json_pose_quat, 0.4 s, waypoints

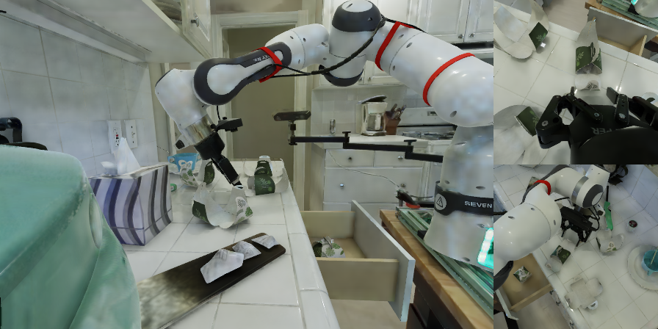R 537 -118 243, -46 -20 -86, -42 91 1, 78. Camera 428 550 450, 11 -97 -21, -99 -11 -2
{"arm": {"position": [0.537, -0.118, 0.243], "rotation": [0.256, 0.209, -0.942, 0.050], "gripper": 0.078}}

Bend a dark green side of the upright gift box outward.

{"arm": {"position": [0.529, -0.118, 0.312], "rotation": [0.146, 0.282, -0.947, 0.057]}}
